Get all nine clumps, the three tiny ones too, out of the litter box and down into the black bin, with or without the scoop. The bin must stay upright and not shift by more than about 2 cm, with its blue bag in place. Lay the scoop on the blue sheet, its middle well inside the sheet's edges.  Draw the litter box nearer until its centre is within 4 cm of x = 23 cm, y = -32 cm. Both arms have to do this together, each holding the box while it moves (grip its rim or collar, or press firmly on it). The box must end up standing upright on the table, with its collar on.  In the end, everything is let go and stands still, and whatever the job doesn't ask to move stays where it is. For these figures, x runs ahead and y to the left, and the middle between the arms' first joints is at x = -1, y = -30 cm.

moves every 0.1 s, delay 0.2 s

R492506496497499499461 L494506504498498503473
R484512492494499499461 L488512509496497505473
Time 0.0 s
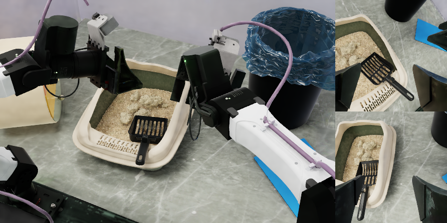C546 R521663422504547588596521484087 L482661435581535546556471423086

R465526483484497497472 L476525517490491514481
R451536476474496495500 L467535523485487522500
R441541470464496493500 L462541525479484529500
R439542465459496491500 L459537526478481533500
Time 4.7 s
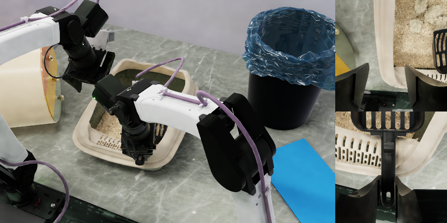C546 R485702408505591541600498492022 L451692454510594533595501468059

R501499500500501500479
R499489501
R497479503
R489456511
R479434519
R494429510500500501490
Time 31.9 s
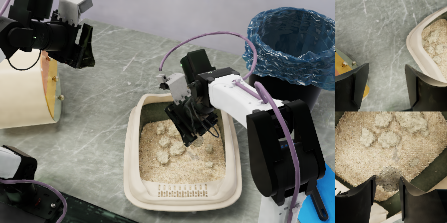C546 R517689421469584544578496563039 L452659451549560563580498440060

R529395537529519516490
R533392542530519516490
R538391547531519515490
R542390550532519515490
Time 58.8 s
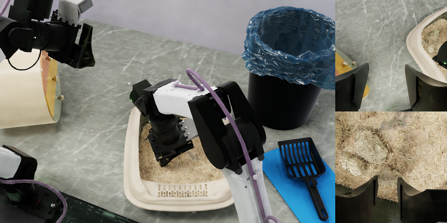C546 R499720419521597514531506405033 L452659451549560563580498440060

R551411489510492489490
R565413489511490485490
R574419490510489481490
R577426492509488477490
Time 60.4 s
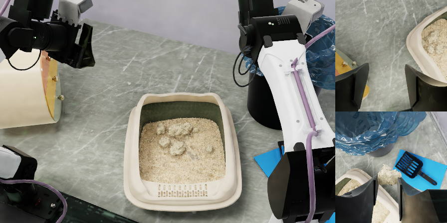C546 R570639425560554559570501429033 L452659451549560563580498440060

R539473597506488493490
R528503595504490497490
R521526588502492500490
R513548568500494502490
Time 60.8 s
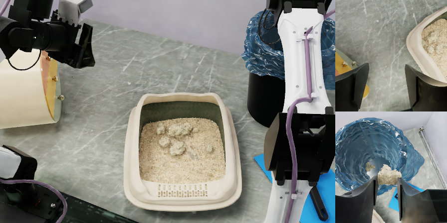C546 R584632452560547565575497434033 L452659451549560563580498440060

R510553557502495504490
R508549543503497505490
R509541540505498505490
R508531535506499505490
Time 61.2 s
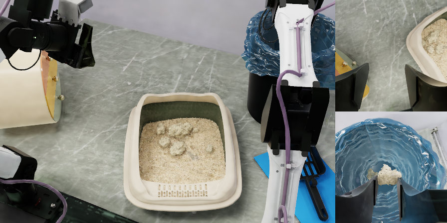C546 R587655467556556561577492437033 L452659451549560563580498440060

R506526530506499504490
R504512521507499504490
R503499516508499503490
R503491514509500502490
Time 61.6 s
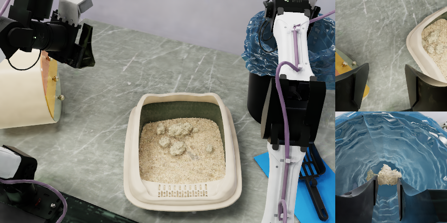C546 R588667473554560560578491438033 L452659451549560563580498440060

R504490513509500502490
R504490513509500502490
R504490513509500502490
R503491511508500502490
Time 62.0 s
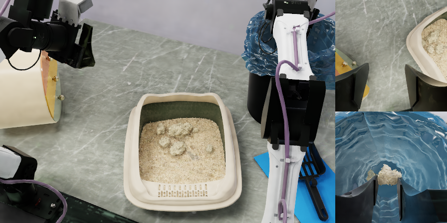C546 R588666474553559561578494438033 L452659451549560563580498440060

R502494508506500501490
R500496506503500500490
R499498503
hold
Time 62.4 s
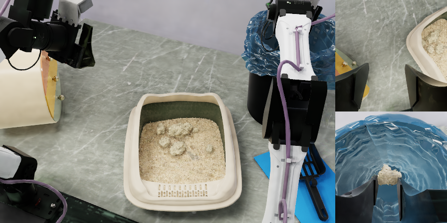C546 R589665477552556564578498438033 L452659451549560563580498440060

hold
R499497499
R499496499
R499496499
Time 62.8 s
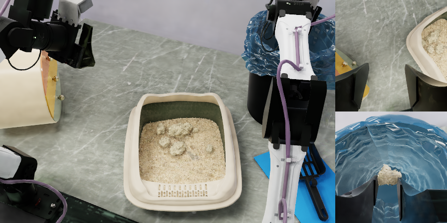C546 R589666477552556564578498438033 L452659451549560563580498440060

R499496499
R499497499
R499500498
R499501498
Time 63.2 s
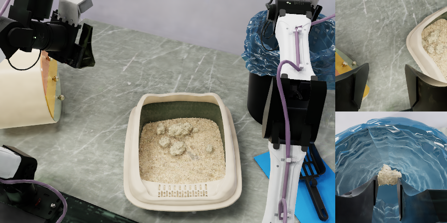C546 R589664477552556565578499438033 L452659451549560563580498440060

R500502498
R500502498
hold
hold
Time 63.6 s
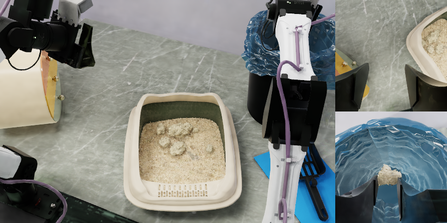C546 R589664477552556564578498438033 L452659451549560563580498440060

hold
R501501499500500500540
R501500499500500500540
R500500499500500500540
R499500500500500500507
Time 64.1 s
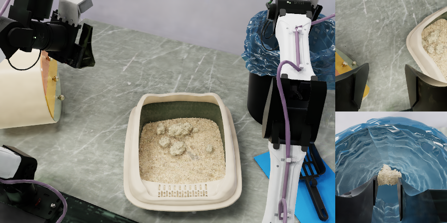C546 R589665477552556564578498438070 L452659451549560563580498440060

hold
hold
hold
hold
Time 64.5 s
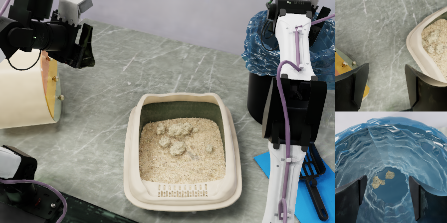C546 R589665477552556564578498438074 L452659451549560563580498440060

R499490497501500499500
R497480496503500498500
R494456490506500495500
R491432484509500493500
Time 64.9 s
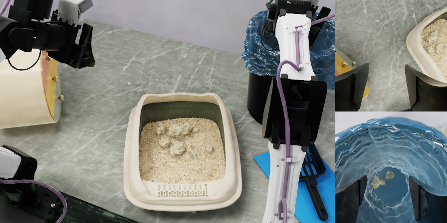C546 R589664477553556564578498437074 L452659451549560563580498440060

R481410470511500492500
R473390458514499491500
R462396438512496492500
R456409425509493493500
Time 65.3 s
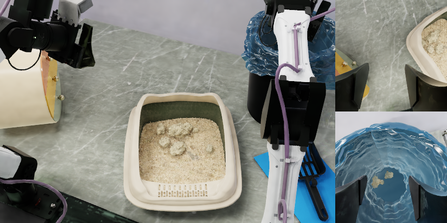C546 R586653473555551566578497437074 L452659451549560563580498440060

R448447419503489495500
R443480422497486497500
R439520437491482499500
R437542452489479500500
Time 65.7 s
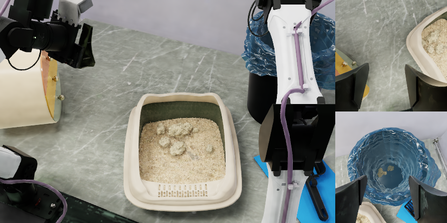C546 R571629448551543575583499444074 L452659451549560563580498440060

R439560467486477502500
R439566477486474503500
R440565488487472505500
R440566493487471506500
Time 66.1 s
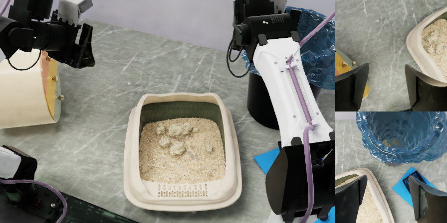C546 R553645432536555576592491463074 L452659451549560563580498440060

R440565499486471507500
R439566501486470507500
R440569504485471506500
R440577505484471506500
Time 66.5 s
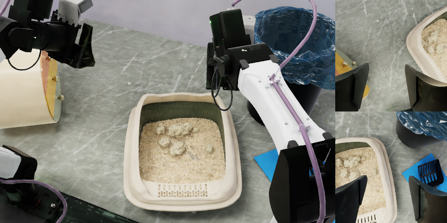C546 R538666428515569571599491488074 L452659451549560563580498440060

R440581501483472505500
R441580496484474505500
R446568492488478504500
R451558491491481504500
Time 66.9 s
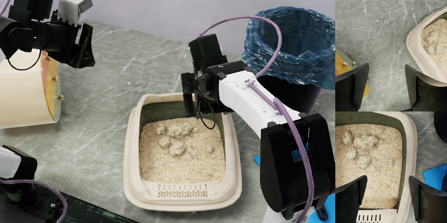C546 R523691426497582558599494513074 L452659451549560563580498440060

R462543492494486504500
R471531494496489504500
R481518498498493503500
R487511499499495503500
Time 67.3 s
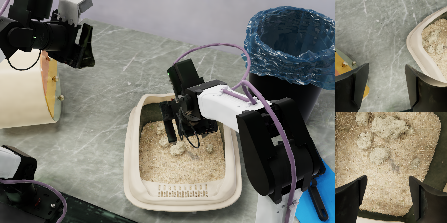C546 R512706423489586549596497526074 L452659451549560563580498440060

R490507499499496502500
R492507498498496502500
R493508497498496501500
R493508496497496501500
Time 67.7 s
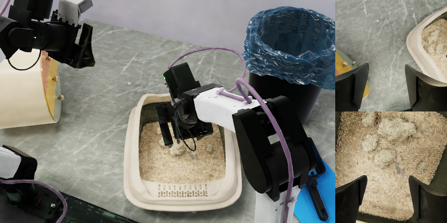C546 R511707424487586550596498527074 L452659451549560563580498440060

R494508496498497501500
R496506497498497501500
R498503498
hold
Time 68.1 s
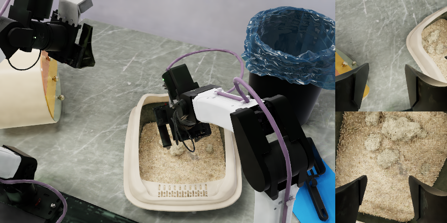C546 R509709422485586548595500530074 L452659451549560563580498440060

hold
hold
hold
hold
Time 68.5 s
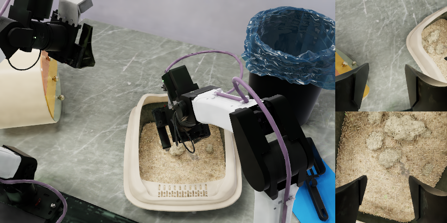C546 R509709422484587548595500531074 L452659451549560563580498440060

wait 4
R500505504
R500510508
R498522513
R496530517
R496529517
R496523515
R497513513
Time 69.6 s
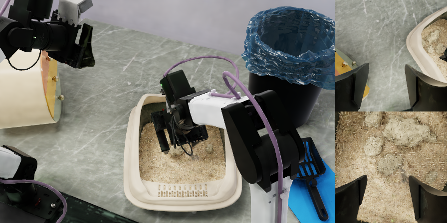C546 R508718425485588546595500532074 L452659451549560563580498440060

R498506511503501501500
R500503507
R501501505
R502500503
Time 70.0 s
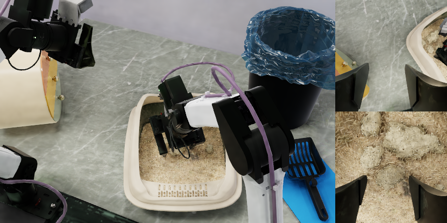C546 R507721428484587547595500532074 L452659451549560563580498440060

R502501502
R502501502
R503501502
R503501501
R503501501
R502501501
R502501501
R502501500
hold
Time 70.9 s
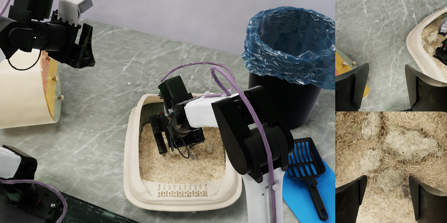C546 R507721428484586548595500532074 L452659451549560563580498440060

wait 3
R501501500500500500460
R501501499500500500460
R501500499500500500460
R499500498499500500460
R499501498499500500460
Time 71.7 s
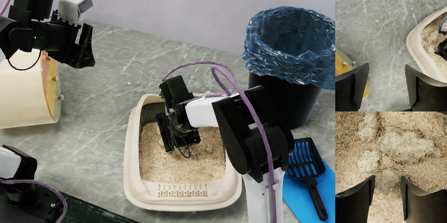C546 R507721429485586548595500531045 L452659451549560563580498440060

R499501498499500500460
R499490497
R500480496
R501456494502500501490
R501432492505500502490
R504406499512501504490
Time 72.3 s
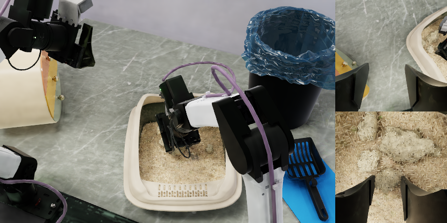C546 R508721428485587547595499531045 L452659451549560563580498440060

R504386511520502506490
R509381521524503507490
R516386524524503507490
R526395526524504506490
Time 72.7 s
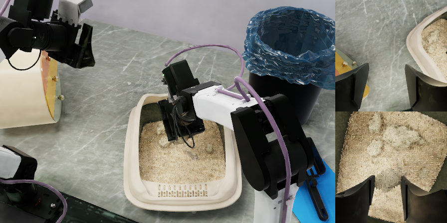C546 R509697427482581556595500530045 L452659451549560563580498440060

R530400527524503505490
R532400529525502505490
R533397531527501505490
R536397534527500505490
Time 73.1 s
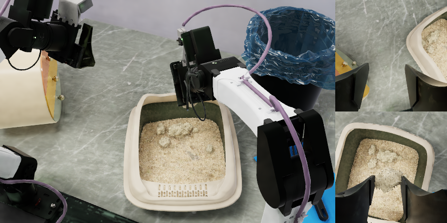C546 R518674436483568572597500523045 L452659451549560563580498440060

R539399534527499505490
R543402537526498505490
R546409539524498504490
R551425544520497503490
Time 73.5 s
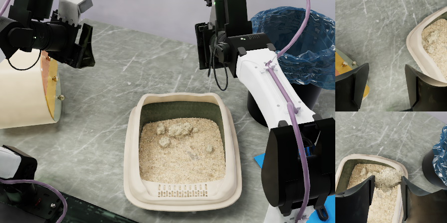C546 R532650447485550585598500517045 L452659451549560563580498440060

R554438545516496502490
R561457544511495501490
R564470542507494500490
R562497535502493499490
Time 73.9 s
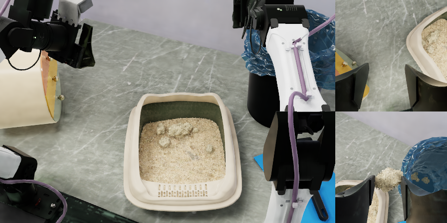C546 R553634463487536592599502513045 L452659451549560563580498440060

R558520530497492498490
R541547518492492497490
R528558511490492497490
R514555504489492496490
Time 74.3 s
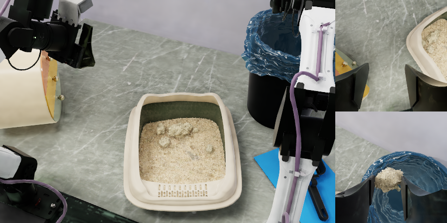C546 R577642476488540591599503512045 L452659451549560563580498440060

R508548503490492496490
R505535504492493496490
R504527502493495497490
R502507500498496497490
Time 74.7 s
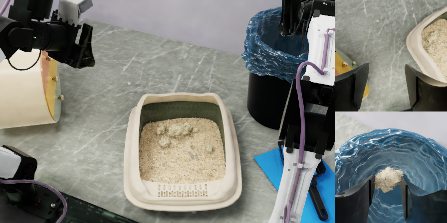C546 R582662477485554583599503516045 L452659451549560563580498440060

R500488500503497497490
R500475501506497497490
R500473502507498497490
R500473502507498497490
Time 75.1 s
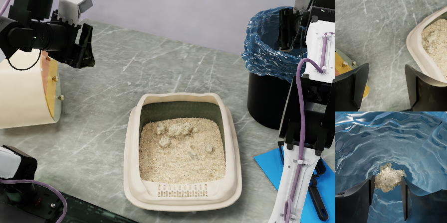C546 R582671477484560578598505517045 L452659451549560563580498440060

R500473502507498497490
R500474502507498498490
R500477501506498498490
R499484500504499499490
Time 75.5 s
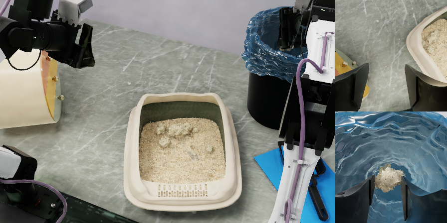C546 R582669477484559579598503518045 L452659451549560563580498440060

R498488499
R498491499
R498491499
R498492499
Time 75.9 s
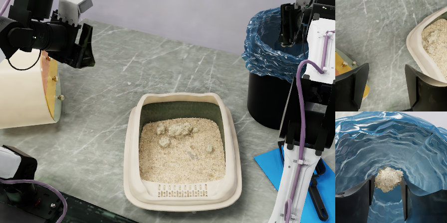C546 R583667478484557580598502518045 L452659451549560563580498440060

R499493499
R499497500
hold
R500504501
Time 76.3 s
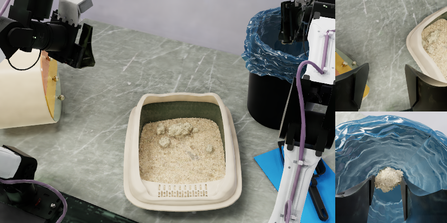C546 R582664477484556581598501519045 L452659451549560563580498440060

R500504501
R500504501
R500504501
R500504501
R500504501
R500504501
R500504501
R500504501499500501514
R500504500499500501514
R500504500499500501514
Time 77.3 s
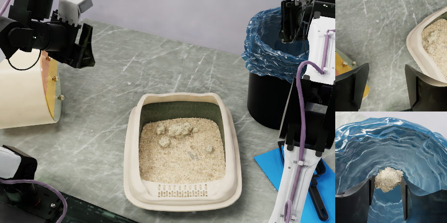C546 R582664477484556582598501519045 L452659451549560563580498440060

R500504500
R500503501
R500504501
R500503501
